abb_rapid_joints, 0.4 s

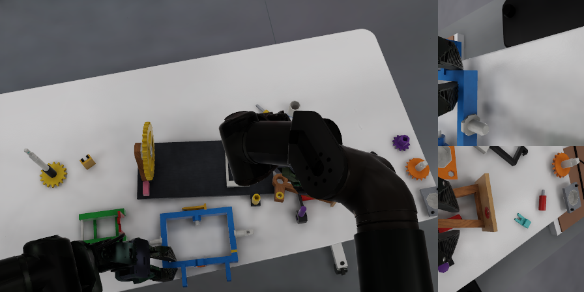R joints -98 -9 142 -72 123 -70 -55, 410 -302 72, -35 -47 -81, -90 42 14, 25. L joints -81 52 -117 -120 -135 -28 19, 289 52 30, -7 -55 -83, 100 -8 -4, 14. Camera 149 -28 1099, 36 -7 -93, -18 -98 0
T_ROB_R: MoveAbsJ [-98.5,-9.2,142.0,-71.7,123.2,-70.3,-54.9], vmax, fine, tool0;
T_ROB_R: g_MoveTo 24.9;
T_ROB_L: MoveAbsJ [-81.3,52.4,-117.0,-120.1,-134.5,-27.7,19.0], vmax, fine, tool0;
T_ROB_L: g_MoveTo 14.1;

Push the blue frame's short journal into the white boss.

T_ROB_R: MoveAbsJ [-98.0,-9.8,141.0,-72.0,124.4,-70.9,-55.6], vmax, fine, tool0;
T_ROB_R: g_MoveTo 25.3;
T_ROB_L: MoveAbsJ [-81.2,52.4,-117.0,-120.0,-134.7,-27.6,19.0], vmax, fine, tool0;
T_ROB_L: g_MoveTo 0.0;
